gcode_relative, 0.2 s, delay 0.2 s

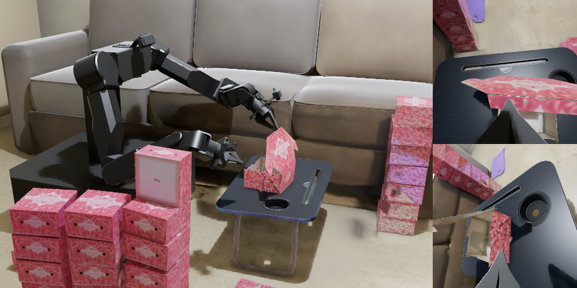R 535 -192 400, 72 48 -49, -1 -71 -71, 0. L 597 38 460, 69 -5 -72, -8 -100 -1, 0. Camera 992 -1665 1029, -32 88 -34, 94 34 0

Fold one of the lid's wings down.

T1 G91 G1 X0.0 Y0.0 Z0.0 A0.0 B0.0 C0.0 S0.2
T2 G91 G1 X10.6 Y13.6 Z16.3 A0.2 B1.1 C-0.3 S0.0
